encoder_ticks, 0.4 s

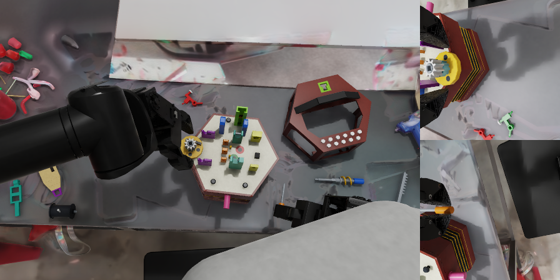R joints -40 -66 90 -138 58 9 57, 237 -112 97, 21 27 -94, 26 91 32, 11. L joints -72 47 -91 -113 -146 -54 37, 391 88 135, -1 -34 -94, 100 -2 0, 65. Camera 151 56 914, 31 -2 -95, -5 -100 0
1595,1295,3069,483,2708,2146,2702,11,1229,2578,1015,757,382,1433,2471,65

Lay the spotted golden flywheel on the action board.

1612,1261,3074,440,2731,2149,2646,0,1229,2578,1015,757,382,1433,2471,66
